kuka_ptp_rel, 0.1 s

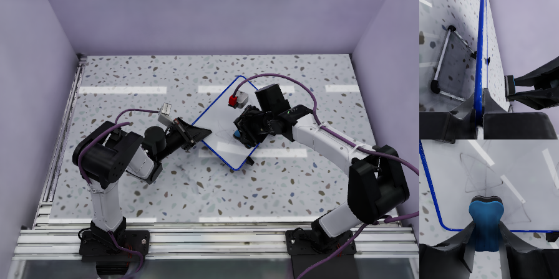R joints 29 88 61 -28 -17 -18, 302 -88 118, 34 53 -78, 80 -59 -5, 28. L joints -27 110 27 77 21 -67, 332 34 100, 67 -74 -10, -19 -30 94, 3. Camera -185 28 969, 49 0 -87, 0 -100 0

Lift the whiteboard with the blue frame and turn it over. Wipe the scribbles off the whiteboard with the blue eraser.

R: PTP_REL {A1 0.11, A2 0.42, A3 -0.90, A4 1.61, A5 0.15, A6 0.25}
R: GRIP(0.2)
L: GRIP(0.0)
